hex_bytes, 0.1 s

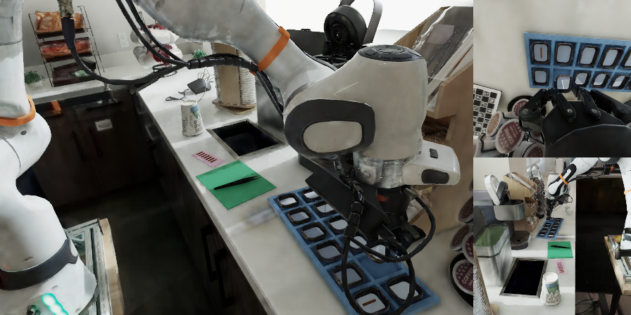R 219 420 387, 14 99 5, -35 1 94, 41. Camera 468, -4 49 87, 100 9 0

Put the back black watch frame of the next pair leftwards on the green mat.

82D8AC7FB800800800FC5
